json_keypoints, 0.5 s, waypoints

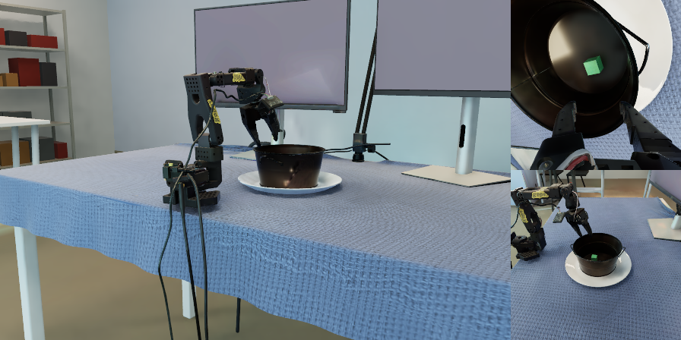R 209 -26 112, 24 -5 -97, -85 48 -24, 38. Camera -716 -596 240, 83 53 -18, 54 -84 0
{"arm": {"points": [179.7, -19.6, 228.4, 233.5, -39.5, 119.1, 184.6, -11.9, 105.3]}}

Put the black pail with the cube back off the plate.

{"arm": {"points": [150.2, -4.9, 228.6, 206.8, -27.5, 121.1, 163.2, 9.4, 106.5]}}
